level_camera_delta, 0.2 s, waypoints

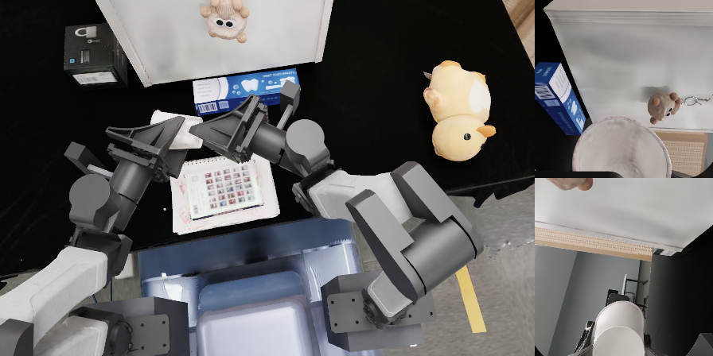R -127 651 298, -89 -5 46, 3 99 16, 53. L -156 651 305, 36 5 93, 0 -100 5, 66. Camera 830, -2 95 32, 100 2 0

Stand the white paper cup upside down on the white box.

R500500500500501499498 L500499500500500500508
